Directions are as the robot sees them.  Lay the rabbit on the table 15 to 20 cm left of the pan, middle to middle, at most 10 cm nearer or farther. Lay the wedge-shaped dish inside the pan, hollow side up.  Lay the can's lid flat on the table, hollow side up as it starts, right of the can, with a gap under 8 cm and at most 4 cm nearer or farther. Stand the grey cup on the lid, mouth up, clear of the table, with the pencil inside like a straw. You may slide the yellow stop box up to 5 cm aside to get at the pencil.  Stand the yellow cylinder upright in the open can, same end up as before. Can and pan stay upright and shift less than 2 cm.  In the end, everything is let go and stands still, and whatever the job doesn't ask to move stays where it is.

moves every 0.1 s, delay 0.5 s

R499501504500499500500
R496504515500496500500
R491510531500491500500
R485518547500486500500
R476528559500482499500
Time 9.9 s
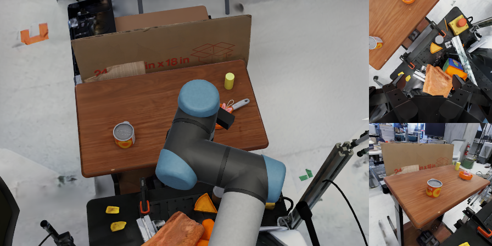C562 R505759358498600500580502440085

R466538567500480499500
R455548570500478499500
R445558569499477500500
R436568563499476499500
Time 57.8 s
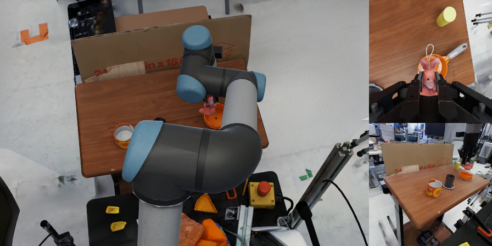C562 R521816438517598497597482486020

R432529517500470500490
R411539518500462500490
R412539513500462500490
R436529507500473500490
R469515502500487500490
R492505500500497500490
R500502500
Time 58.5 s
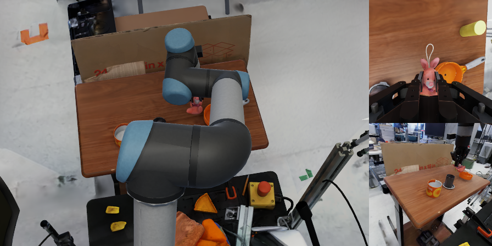C562 R501824444517598503597482516020

R500502500
R500502500
R500502500
hold
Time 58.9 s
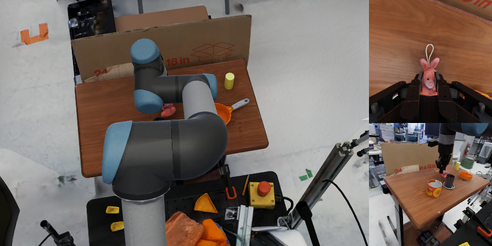C562 R485831446516598507591482538020

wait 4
R500502500
R501503500
R501503500
R500503500
R500503500
R501503500
R501503500
R501503500
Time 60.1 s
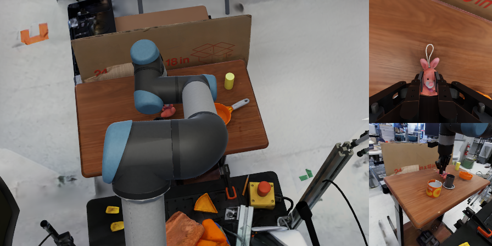C562 R485832446516598507591482538019

R501503499
R501503499
R501503499
R501502500
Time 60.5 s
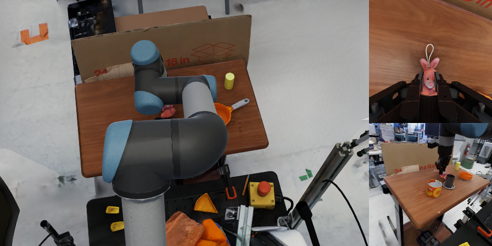C562 R485833446516598507591482538019

hold
hold
hold
R501501500499500500531
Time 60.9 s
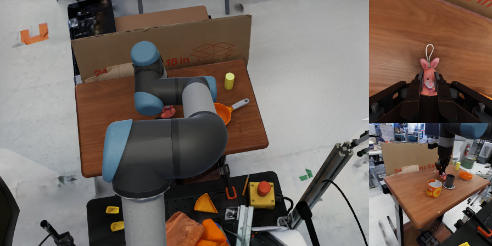C562 R485834446516598507591482538019

R501501500499500500531
R500500500500500500531
R500499500500500500520
R500499500500500500508
hold
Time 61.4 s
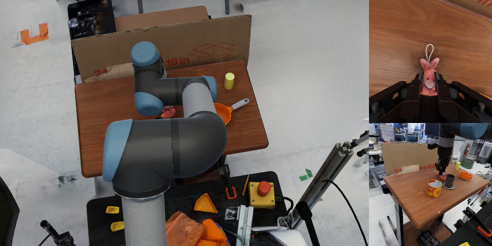C562 R485834446516598507591482538019

hold
hold
hold
hold
